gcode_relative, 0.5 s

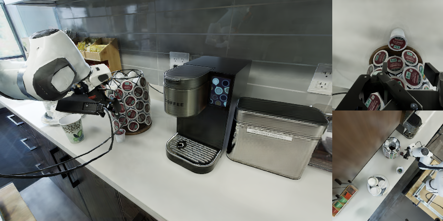R 483 -19 141, 42 10 -90, -34 94 -6, 66. Camera 171 -542 462, 70 54 -47, 60 -80 -3

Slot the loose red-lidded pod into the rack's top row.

G91 G1 X-1.9 Y-9.3 Z-17.4 A-0.1 B3.3 C4.1 S66.3
